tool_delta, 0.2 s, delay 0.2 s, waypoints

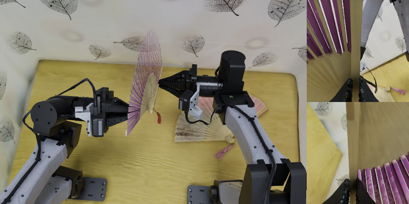R 27 641 298, -99 9 11, -3 -89 45, 10. L -38 558 185, 99 -9 -10, -4 56 -83, 10. Camera 876, 0 93 36, 100 0 0

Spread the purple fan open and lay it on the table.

R499493502501501504490 L496505499500499499490
